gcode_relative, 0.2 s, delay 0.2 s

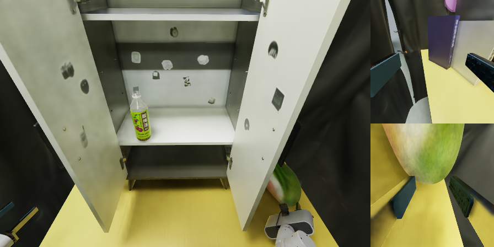R 461 -475 61, 70 -59 -41, -18 -70 69, 49. L 399 578 198, 97 -21 -13, -21 -98 1, 94. Base. Camera 56 -1 812, 81 -2 -58, -2 -100 0

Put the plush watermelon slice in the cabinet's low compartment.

T1 G91 G1 X-0.4 Y-1.6 Z2.2 A-0.7 B0.0 C0.0 S93.8
